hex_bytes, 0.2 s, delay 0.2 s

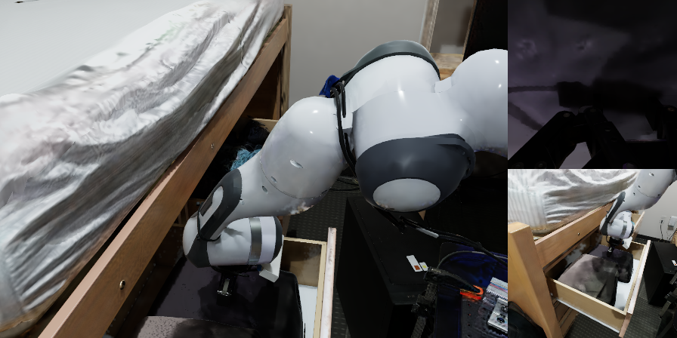R -67 790 736, -15 99 2, -17 0 -99, 43. Camera 1414, 0 51 86, 100 0 0

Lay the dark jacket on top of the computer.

8048017FF81280C7FBFF7
